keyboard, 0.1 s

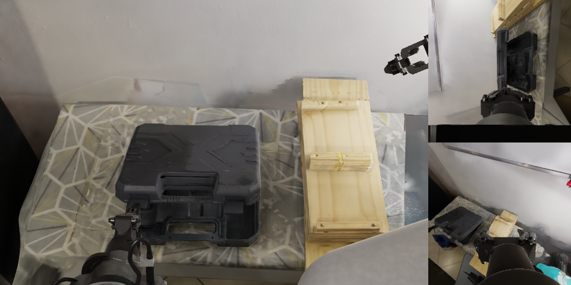R 268 635 575, -26 84 47, 89 2 45, 89. L -160 841 448, 3 51 86, -2 86 -51, 2. Camera 994, -3 83 56, 100 4 0

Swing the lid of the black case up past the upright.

L> d1 r14 w11 k4 x2
